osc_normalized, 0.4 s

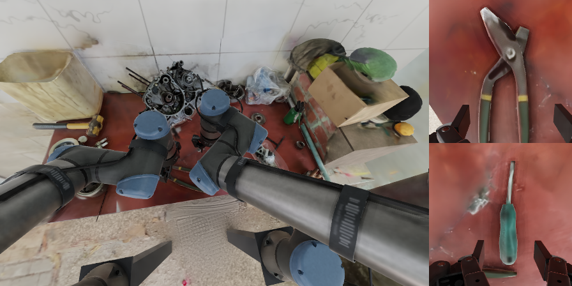R 414 -90 82, 0 0 -100, -36 -93 0, 55. L 364 64 75, -1 0 -100, 91 -41 -1, 87. Camera 146 -24 697, 44 -14 -89, -15 -99 8

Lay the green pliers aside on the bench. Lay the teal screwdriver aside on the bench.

[-0.044, 0.005, -0.302, 0.000, 0.000, 0.000, -0.25, -0.042, -0.011, -0.298, 0.000, 0.000, 0.000, -1.00]
